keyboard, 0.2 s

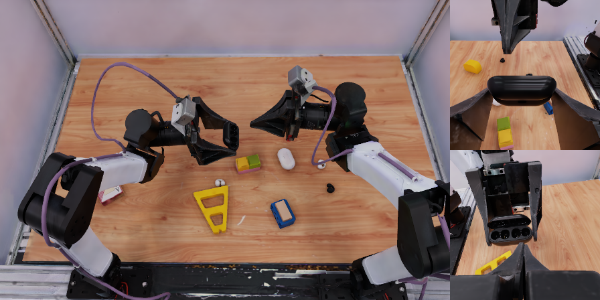R 51 673 463, -99 -2 10, 9 7 99, 0. L -7 708 445, 99 -13 -2, -2 -1 -100, 68. Camera 943, -2 86 50, 100 3 0

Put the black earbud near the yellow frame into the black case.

R> d20 f15 w20 k14 e7 z15 L> x41
